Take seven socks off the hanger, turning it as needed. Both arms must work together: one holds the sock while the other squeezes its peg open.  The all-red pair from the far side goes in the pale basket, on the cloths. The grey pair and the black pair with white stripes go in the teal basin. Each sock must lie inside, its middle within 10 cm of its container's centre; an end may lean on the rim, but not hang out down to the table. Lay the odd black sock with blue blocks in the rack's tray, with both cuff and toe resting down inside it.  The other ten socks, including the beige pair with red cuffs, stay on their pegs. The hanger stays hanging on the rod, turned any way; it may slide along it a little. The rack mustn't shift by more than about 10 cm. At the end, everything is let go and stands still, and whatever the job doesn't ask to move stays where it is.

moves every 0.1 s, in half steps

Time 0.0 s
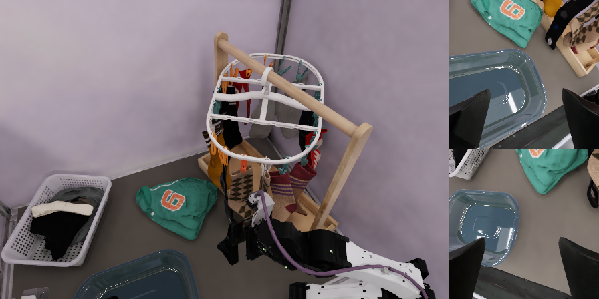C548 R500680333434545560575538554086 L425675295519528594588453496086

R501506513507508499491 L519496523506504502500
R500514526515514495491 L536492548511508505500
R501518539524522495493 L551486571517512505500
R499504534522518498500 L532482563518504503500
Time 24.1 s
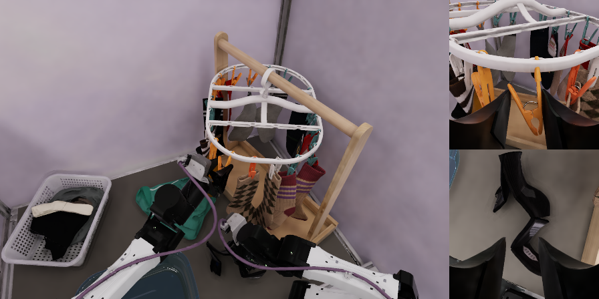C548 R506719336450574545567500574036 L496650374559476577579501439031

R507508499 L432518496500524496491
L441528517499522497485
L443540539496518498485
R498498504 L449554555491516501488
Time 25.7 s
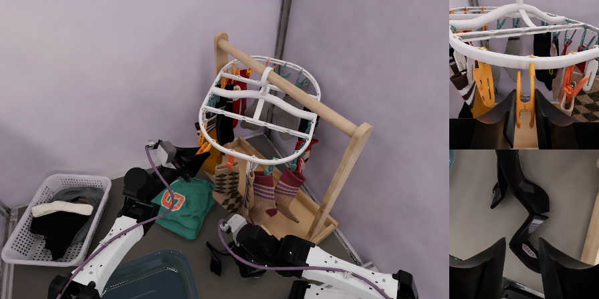C548 R507720336452576544568500574036 L483652386575468558562504422019

R496496500 L466528544487484495490
R496496500 L468528541487484495490
R496496498 L468526541487482495490
R496496498 L468528541487482495490
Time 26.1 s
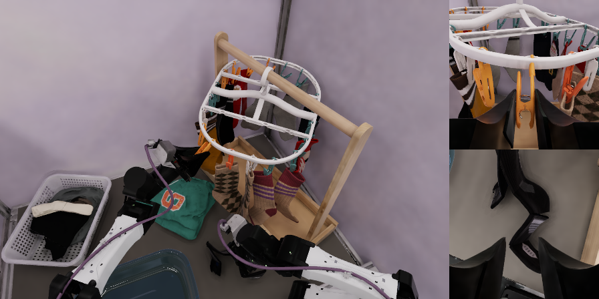C548 R506720336452576544568500574036 L483652386575468557562504421019

R497496501 L468528541487482495490
R497496501 L469526539489482495490
R497496501 L470524535489482495490
R497496501 L472518531491482496490
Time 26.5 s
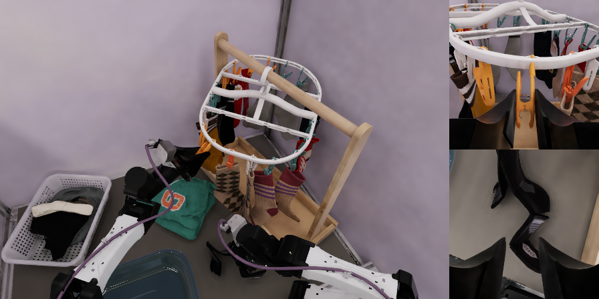C548 R506720336452576544568500574036 L483653387575468557561503421019

R497496501 L472518530490484498490
R499496502 L472516530490484498490
L473516528492484499490
L476516527492484499490
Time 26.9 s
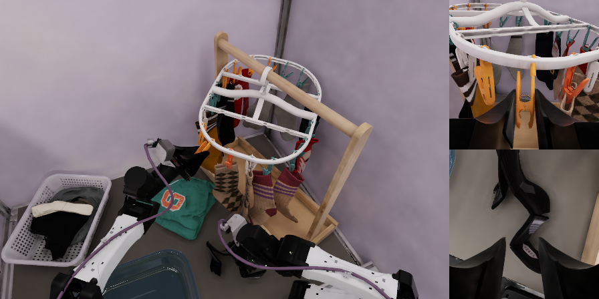C548 R506720336451575544568500574036 L482653388574467559562501422019

L479516524494486500490
L481516520494488500490
L484516517496490500490
L488516514497494503490
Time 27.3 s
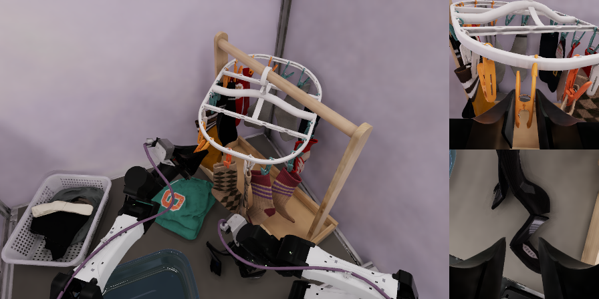C548 R506720336451575544567500574036 L481653389572468562565499424021

L489514511497494503490
L489514511497496503490
L489514511
L490514509
L492512510
L492512510
L492512510
L492512510
L492512508
L492512508
L492512508
L492512508
L492512508
L492512508
R514506514506496507500 L507508494499494502490
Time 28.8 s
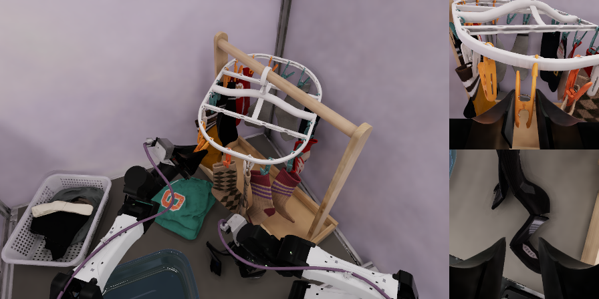C548 R506719336451575544567500574036 L481654389571468562565499424021

R529510529512492514500 L522506479500494500490
R543516542518488520500 L536504465500492500490
R547532537518482518500 L551500450500492500490
R539538531517474516500 L561488437502492501490
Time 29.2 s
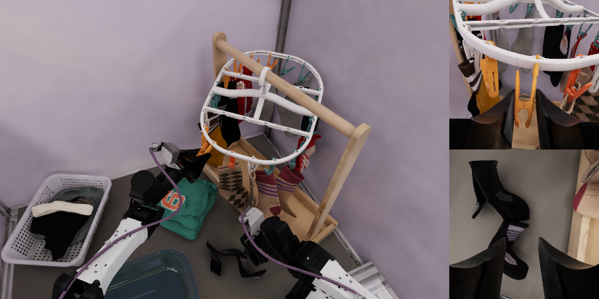C548 R514718343445565553570501571036 L483657389568470567569497428022

R530536528517468516500 L567476428504494500490
R508528512512468512500 L572470422506498500490
R489522495505468509500 L577470420508500501490
R471516481502468505500 L584472418509502504490
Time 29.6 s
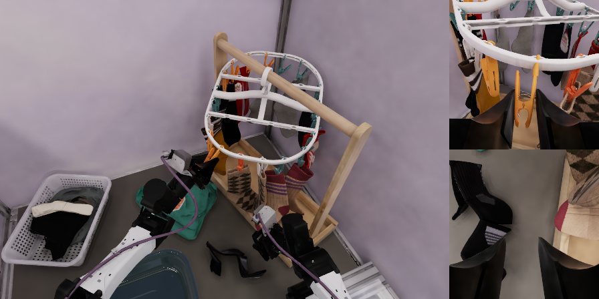C548 R520720349438556555566499575036 L489659385560471574576495436022

R477518482498478504500 L594468416510504502490
R486522486496488500500 L599464414512506503490
R492526488494492500500 L604456411514506502490
R494524489494494500500 L609450411516508502490
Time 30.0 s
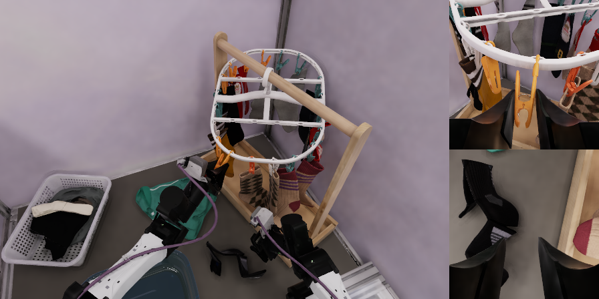C548 R518721348434555551561499579036 L496662382554475581582494444022

R497516492496496500500 L615444412519510501490
R499508497 L619440418522512500490
L625438424522514500490
L609436431522518498490
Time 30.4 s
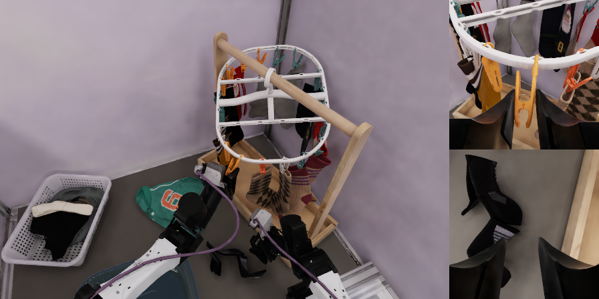C548 R517722347433556549559500580036 L504664380547478586587496452022

L607430430524522495490
L608422428525524493490
L602420428525526493490
L605418429526526494490
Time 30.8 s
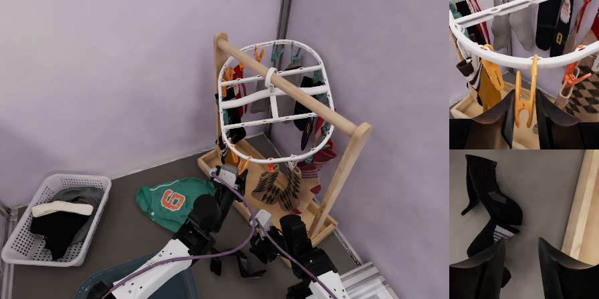C548 R517722347433556549559500580036 L510666380543480588590498456021

L592414426527530492490
L599412429527530492490
L591410428528532490490
L587410426528532490490
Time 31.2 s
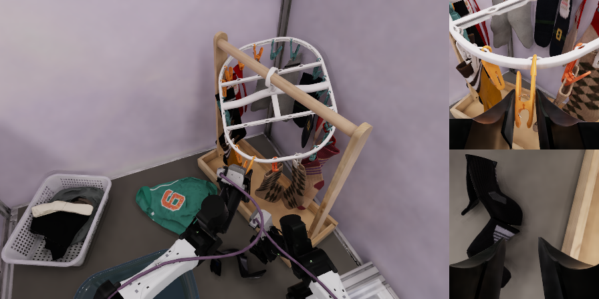C548 R517722347433556549559500580036 L513666380541480589591499458021

L590408425528532490490
L587408426528532490490
L585408425526532489490
L592408426526534489490
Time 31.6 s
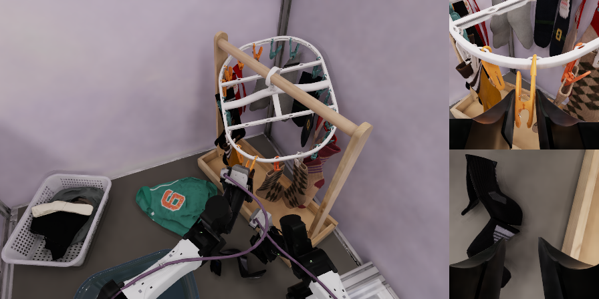C548 R517722347433556549559500580036 L515666380539480590592499460021

L589410427526534489490
L587408426526534489490
L592410426526534489490
L588410424526534489490
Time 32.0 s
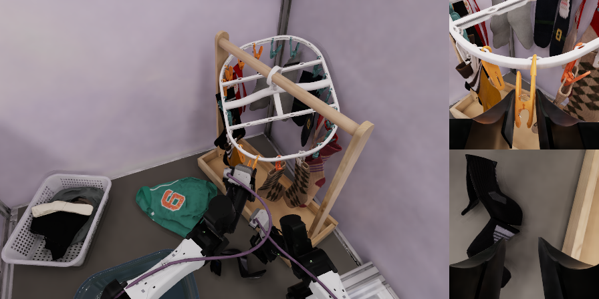C548 R517722347433556549559500580036 L516666381538480590592499461021

L587410426526536489490
L593412424528534490490
L590410425528536490490
L588410424528536490490
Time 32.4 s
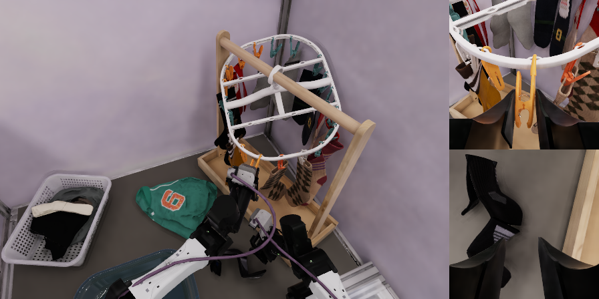C548 R517722347433556549559500580036 L518666381537479591593499462021

L572412422525536491490
L559410421525538491490
L550412421525538491490
L542412420525538491490
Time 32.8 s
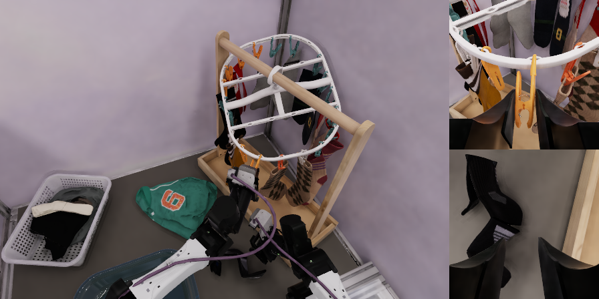C548 R517722347433556549559500580036 L518667381537479591593499462021

L544410421525538491530
L547404424525538491530
L551402426526538489528
L571398413527546487500
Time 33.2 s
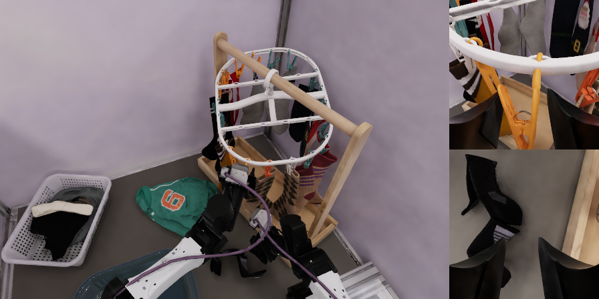C548 R517722347433556549559500580036 L511668384530480593595501469050

L588396403527550487500
L597396398527554487500
L598396400527554487500
L592402410527552487500
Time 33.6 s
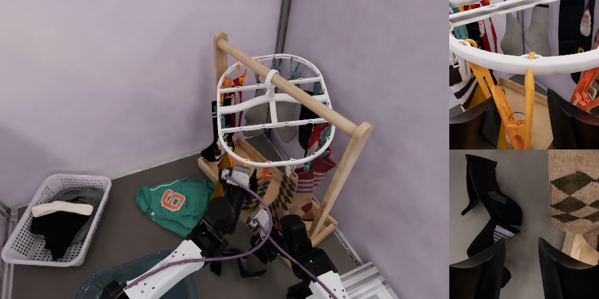C548 R517722347433556549559500580036 L514663379533477592594500466050

L567418402524546490500
L536448403518538494500
L497484414508532501500
L474496428505532504500
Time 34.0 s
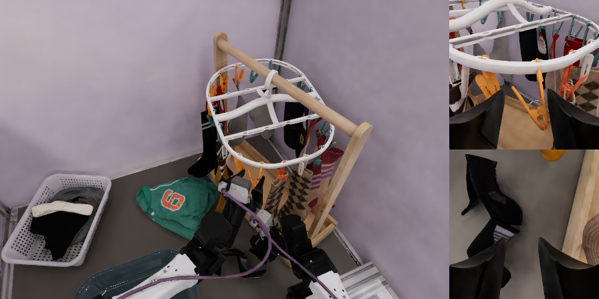C548 R517722347433556549559500580036 L515654365541470586590498457050

L477502451504530506500
L467506475501534507493
L458514496501538509493
L442530508497540512495
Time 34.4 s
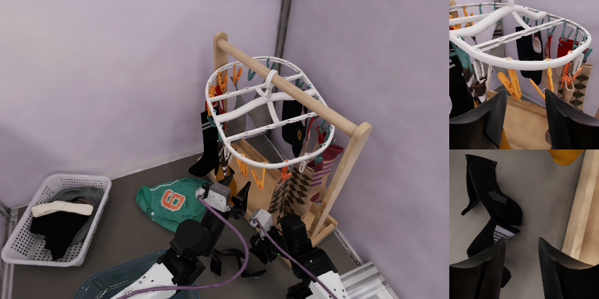C548 R517722347433556549559500580036 L504650360546468583587498451044

L466532508495536511500
L477532508495542513490
L482536512492546514490
L472550521489550517493
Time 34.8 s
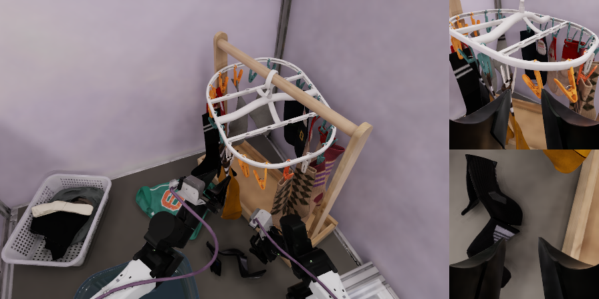C548 R517722347433556549559500580036 L494648363552466578583498444035

L465554546487548516483
L478554558487550516483
L499554558487552516488
L521552548488548514500
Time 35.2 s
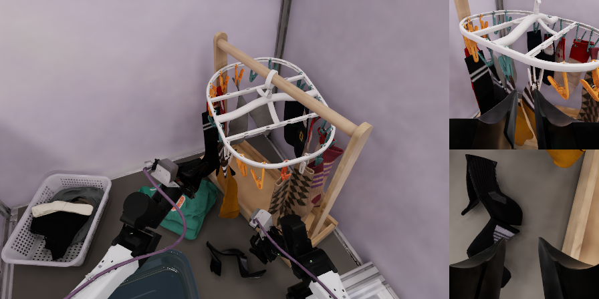C548 R517722347433556549559500580036 L482646372559467573578500437018

L529566545485544515483
L530572543483540515483
L525564545486536514490
L516564546486532514500
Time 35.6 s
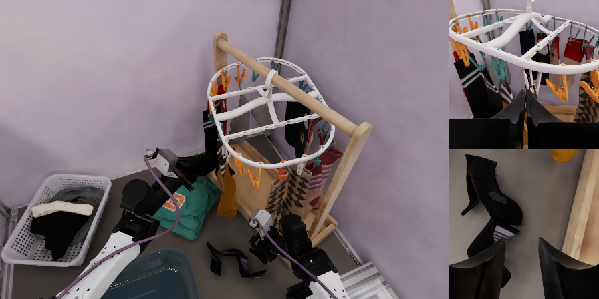C548 R517722347433556549559500580036 L483646377567468567571501429000

L512566540484528513500
L516566535485528511500
L517566531485526511500
L515566530485526511500
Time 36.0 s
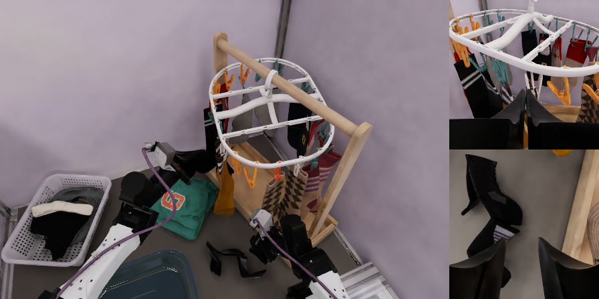C548 R517722347433556549559500580036 L483646380570468564568501427000

L513566531485524511500
L510566532485522511500
L513566527486522512500
L513568521484520513500
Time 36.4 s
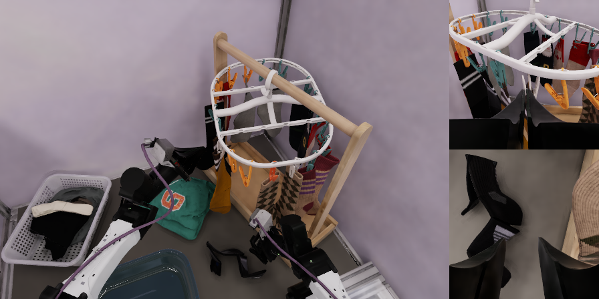C548 R517722347433556549559500580036 L482646383571468563566501425000

L515568517484520513500
L515566517485518511500
L513564516486518512500
L513564516486518512500
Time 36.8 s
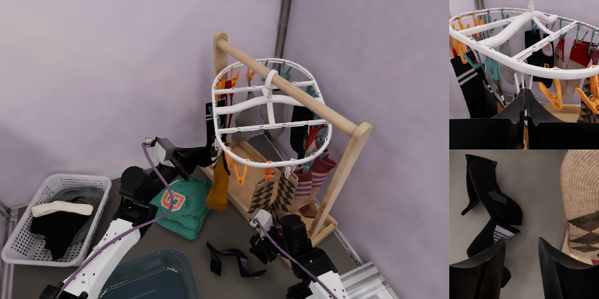C548 R517722347433556549559500580036 L482648383572469562565501424000

L512562514486516512500
L512552507488514508500
L513528495493512506500
L512504488501510503500
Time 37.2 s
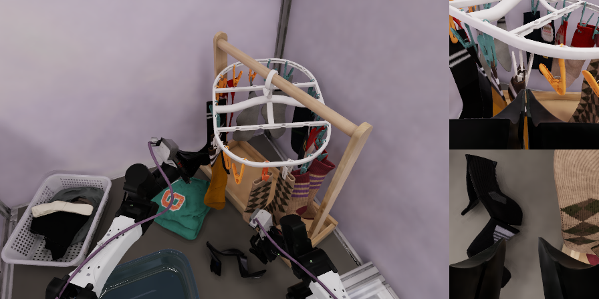C548 R517722347433556549559500580036 L483656386576477561562497421000

L507490488504506500500
L503488493
L500486496
L498486499
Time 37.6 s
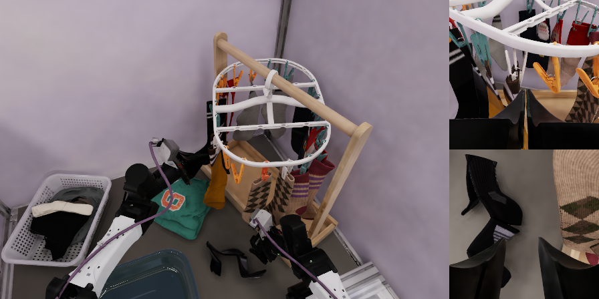C548 R517722347433556549559500580036 L484657385578478559560497420000

L498486499
L498488499
L496488498
L496492500
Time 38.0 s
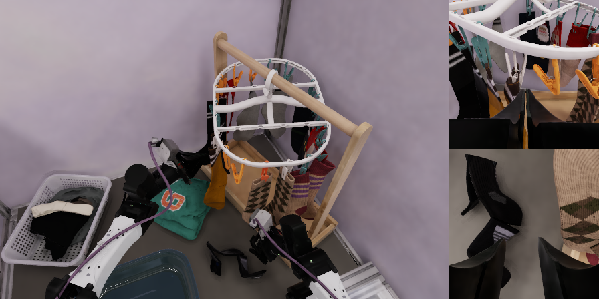C548 R517722347433556549559500580036 L484656385578476558560498420000

L497494501
L498496499
hold
hold
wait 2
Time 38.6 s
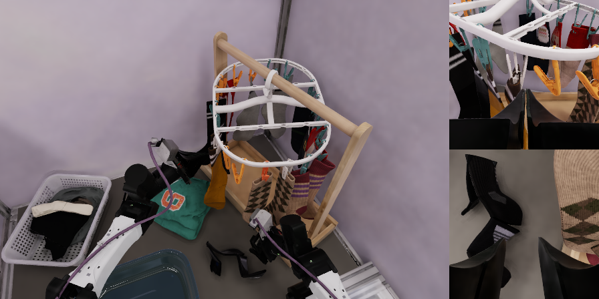C548 R517722347433556549559500580036 L484655385577476558560499420000

L498496530503492497500
L498496558505484493500
L506496578508482492500
L514520590503482493500
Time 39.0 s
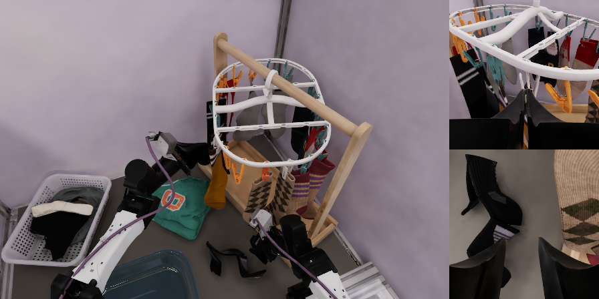C548 R517722347433556549559500580036 L483649391573469561565501424000

L530540584497486497500
L543544572494492500500
L555538549490494502500
L564534529490498504500
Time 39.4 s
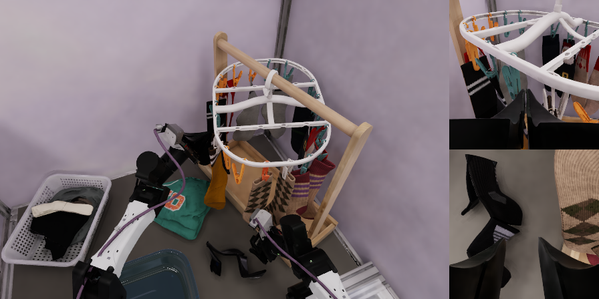C548 R517722347433556549559500580036 L486649401568465564569500427000

L563540494486496507500
L555546471487494510500
L553550457487490510500
L549524440492490508500
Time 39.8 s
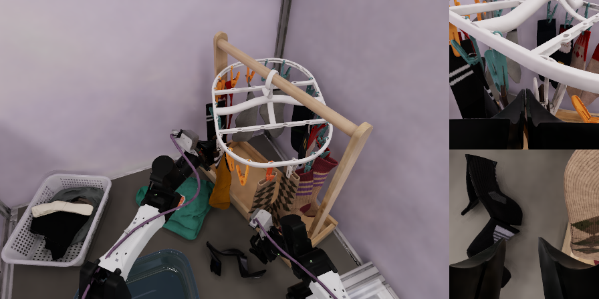C548 R517722347433556549559500580036 L494659399567473569571496430000

L546482431502488505500
L545460428507488503500
L546462432507488503500
L549478440505488504500
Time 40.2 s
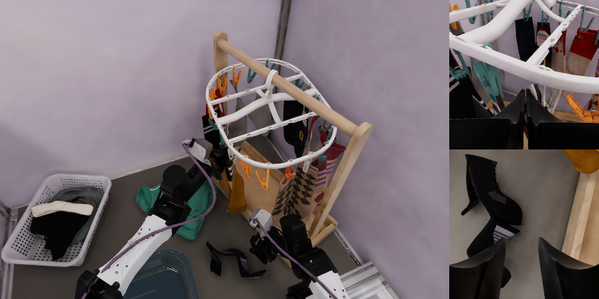C548 R517722347433556549559500580036 L502655390564473572574497433000

L549494449502488505500
L550504458500486506500
L550506463499486508500
L550502464499488508500
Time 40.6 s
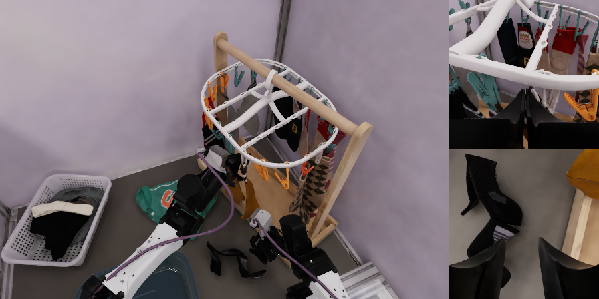C548 R517722347433556549559500580036 L510655384560473575578497437000

L550504469497488507500
L548502473497490507500
L548500479499490508500
L549508486499492508500
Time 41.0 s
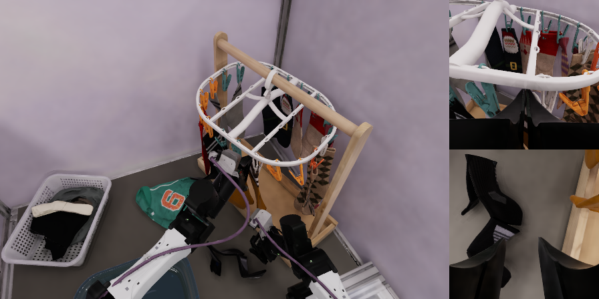C548 R517722347433556549559500580036 L516651379556473578581497441000

L552526494495492511500
L555540499493494512500
L551546502492494514500
L549550501492496514500
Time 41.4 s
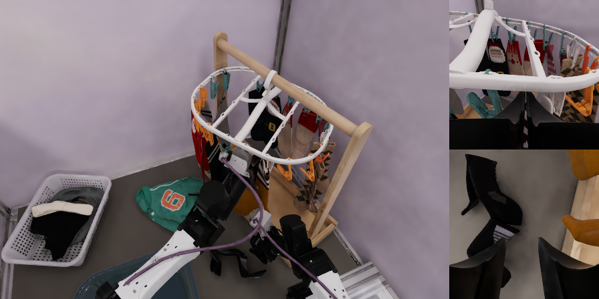C548 R517722347433556549559500580036 L521649378553472580583497444000

L549550501492496514500
L549548501492496514500
L525550476492498514500
L502552449493500512500
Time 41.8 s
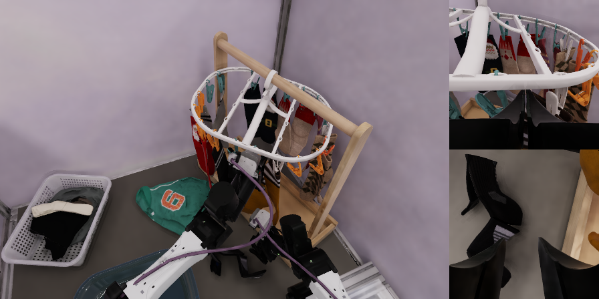C548 R517722347433556549559500580036 L525653378552476582584498446000

L475554431493502512500
L452512417
L455458427511504494500
L441450443515506489500
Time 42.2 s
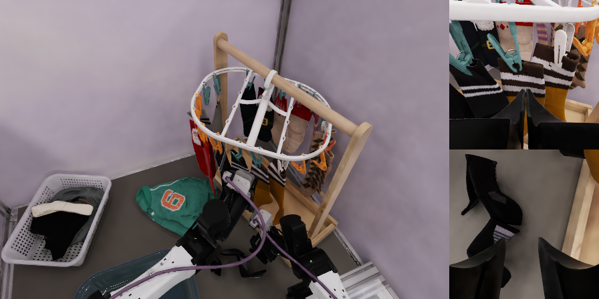C548 R517722347433556549559500580036 L518661369552483583585499447000

L435470458514510488500
L427510467508514492500
L447514482504512495500
L444510488505514493500
